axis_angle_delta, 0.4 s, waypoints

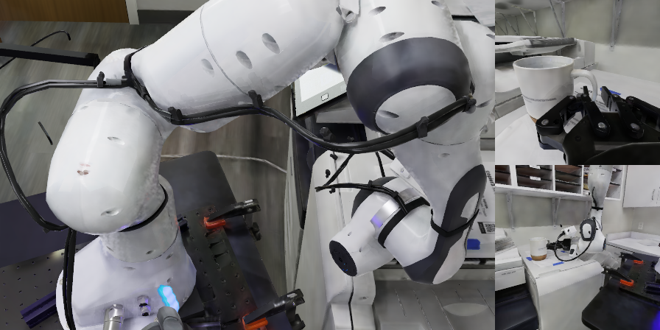R 627 -5 59, 96 25 -12, 26 -97 0, 31. Camera -11 -460 839, 24 63 -74, 93 -36 0

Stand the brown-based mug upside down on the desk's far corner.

position: -0.2 0.1 0.2; rotation: -0.17 0.96 0.20 0.3; gripper: 3.1
